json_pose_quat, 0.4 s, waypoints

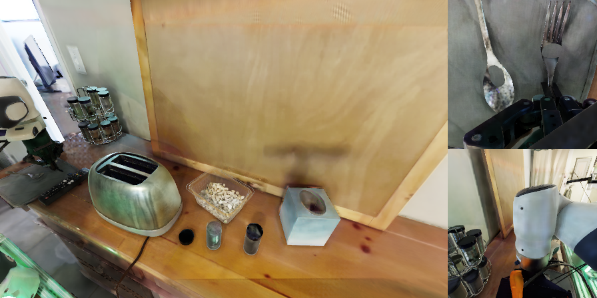R 310 283 22, 0 0 -100, 99 13 0, 4. Camera 86 -565 546, 75 34 -57, 45 -89 5
{"arm": {"position": [0.310, 0.283, 0.022], "rotation": [0.001, 0.660, 0.751, 0.001], "gripper": 0.004}}

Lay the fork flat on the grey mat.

{"arm": {"rotation": [0.000, 0.660, 0.752, 0.001], "gripper": 0.018}}
